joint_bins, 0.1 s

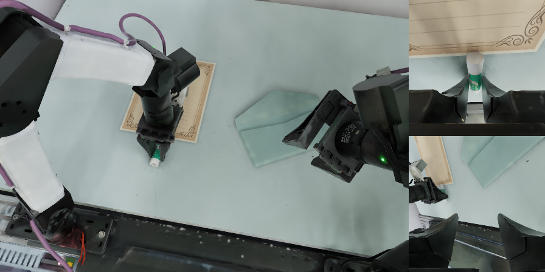R joints 38 52 41 -39 2 58, 185 -129 156, 54 38 -75, -19 -82 -54, 67. L joints -32 101 55 -45 0 -28, 199 159 13, -2 1 -100, -9 -100 0, 19. Camera -126 -5 689, 49 9 -87, 18 -98 0

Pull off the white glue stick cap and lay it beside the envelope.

126 126 122 138 121 138 201 128 123 132 125 129 130 0
